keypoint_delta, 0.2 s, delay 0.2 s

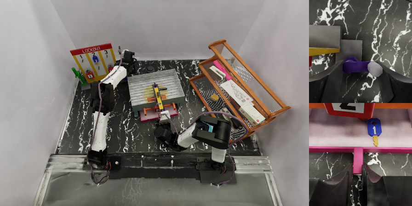R 20 940 429, -20 35 92, 98 0 21, 16. L -208 887 788, -25 66 70, 95 4 31, 57. Camera 962, -2 86 52, 100 2 0

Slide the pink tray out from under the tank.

R500500496516500504485500497 L500500500522501507478500493
